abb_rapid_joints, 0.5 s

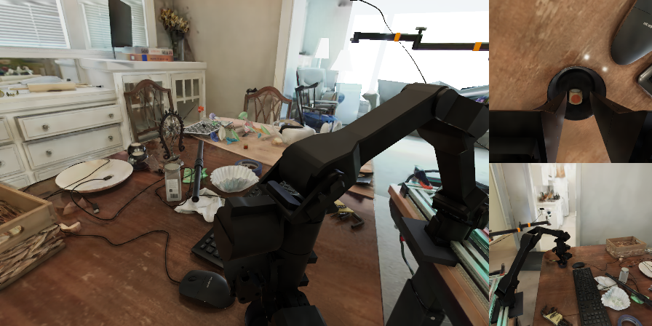R joints 38 134 109 -59 1 13, 376 291 53, 9 5 -99, 43 -90 -1, 30. Camera 381 535 411, 19 -89 -42, -97 -23 6
MoveAbsJ [38.1,134.2,108.9,-58.6,1.0,12.5], vmax, fine, tool0;
g_MoveTo 29.9;

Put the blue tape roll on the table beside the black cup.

MoveAbsJ [25.3,118.6,93.2,-54.9,4.1,13.3], vmax, fine, tool0;
g_MoveTo 36.1;
